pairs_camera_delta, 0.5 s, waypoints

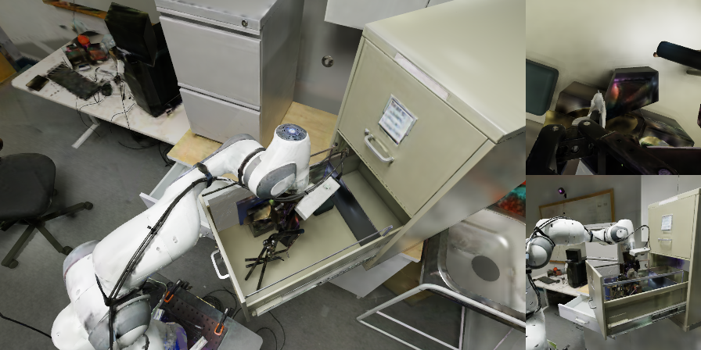R 94 130 890, 8 64 76, -73 56 -39, 79. Camera 1117, 0 -57 -82

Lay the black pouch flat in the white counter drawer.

position x=+0 y=+65 z=+93 rotation rx=+0.1 ry=+0.0 rz=+0.3 grip=-1
